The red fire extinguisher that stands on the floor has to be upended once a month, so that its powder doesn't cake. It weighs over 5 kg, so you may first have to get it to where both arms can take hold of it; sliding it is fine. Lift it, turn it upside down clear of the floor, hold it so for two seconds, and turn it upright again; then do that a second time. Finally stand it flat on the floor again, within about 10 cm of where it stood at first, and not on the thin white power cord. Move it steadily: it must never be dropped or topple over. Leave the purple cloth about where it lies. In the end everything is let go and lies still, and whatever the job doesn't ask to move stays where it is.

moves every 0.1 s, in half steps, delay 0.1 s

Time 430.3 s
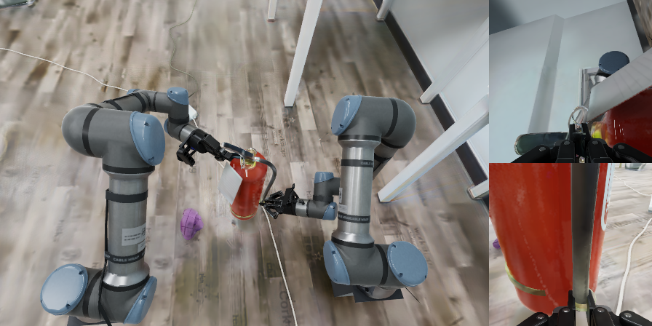C560 R531789366415545529533500595014 L498690364573471438533594494010

L497490499
L497490499
L497490499
L497490499
L496490500
L496490500
L496490500
L497490499
L497490499
R503496501501500497490 L495492499501502497491
R505494501500502496490 L490492499500504496491
R514492503502504492490 L484496496502506492491
R521490504504506488490 L476498496504508488491
R528486508509508483490 L467506492506508482491
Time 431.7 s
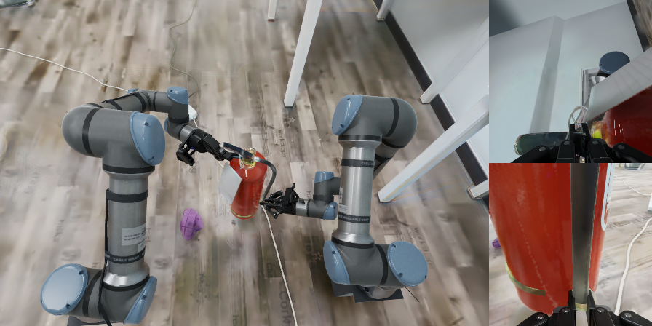C560 R532788367417546530533499594014 L497690364572470437534594495010

R535484512511508479490 L463508489508510479491
R540482516512508477490 L458512488512510477491
R543480516513508476490 L457516486512510474491
R540482516512508477490 L459514487512510477491
R540480516512508477490 L461516486512508477491
